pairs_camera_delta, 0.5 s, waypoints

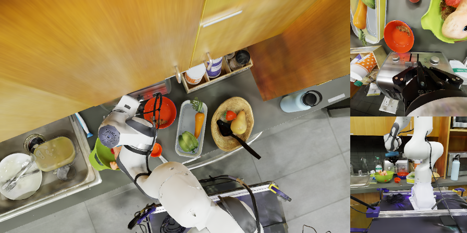R -172 -47 1296, 8 -33 94, -96 23 16, 0. Camera 1446, 0 -4 -100

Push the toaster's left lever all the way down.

position x=-3 y=+0 z=+53 rotation rx=-0.5 ry=-0.3 rz=+0.2 grip=-1
